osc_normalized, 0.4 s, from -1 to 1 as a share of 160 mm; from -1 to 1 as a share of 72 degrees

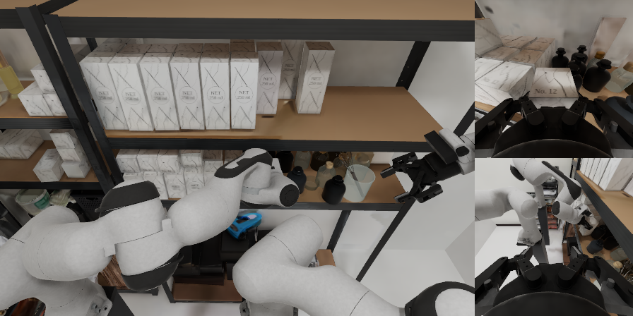R 180 -621 321, -1 77 -64, 100 0 -1, 85. L 461 -281 89, 82 22 -53, 25 -97 0, 76. Camera -326 -200 869, 75 1 -66, 1 -100 0

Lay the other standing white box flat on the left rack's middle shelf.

[0.000, 0.000, 0.000, 0.000, 0.000, 0.000, -1.00, -0.416, -0.059, 0.221, -0.025, 0.156, -0.269, -0.29]
